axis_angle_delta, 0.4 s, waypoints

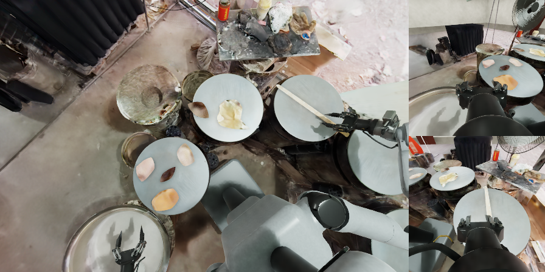R 159 -607 882, 64 22 -74, 30 -95 -2, 53. L 299 449 905, 75 -30 -59, -37 -93 0, 88. Camera 351 14 1675, 12 -10 -99, -59 -81 0

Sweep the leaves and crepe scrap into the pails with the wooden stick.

right position: -14.6 -9.1 -1.8; rotation: -0.20 0.89 -0.41 7.0; gripper: 5.1
